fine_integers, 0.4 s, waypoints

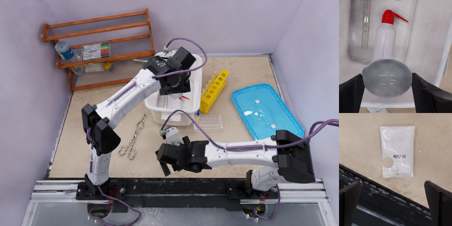R 102 -1 80, 44 28 -85, 48 -88 -4, 87. L 350 -5 224, 57 -8 -82, 4 -99 12, 64. Camera -143 6 898, 50 2 -87, 0 -100 -2
10183,-51,8032,-27859,-6886,-7652,8738,35029,-519,22428,29013,1194,8953,6367

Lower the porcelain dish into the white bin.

10378,-700,7074,-28227,-7262,-7509,8860,34548,-946,23217,28715,1176,8942,2320
